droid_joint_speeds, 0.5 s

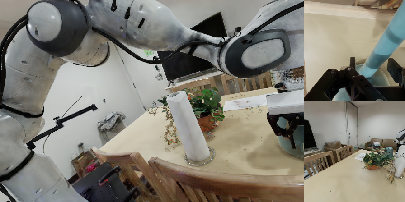R joints -27 52 -14 -80 15 131 -67, 579 -439 84, 0 0 -100, -33 94 0, 53. Camera 161 -553 418, 47 86 -21, 76 -51 -40

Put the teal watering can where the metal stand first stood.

[0.00, 0.00, 0.00, 0.00, 0.00, 0.00, 0.00, 0.84]
